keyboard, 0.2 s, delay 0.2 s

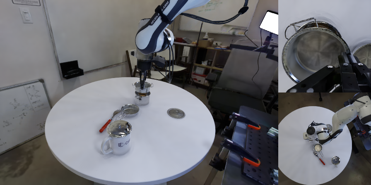R 33 342 706, -1 100 -1, -11 -1 -99, 3. Camera 463, 2 47 88, 100 -5 0

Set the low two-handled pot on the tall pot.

> x3
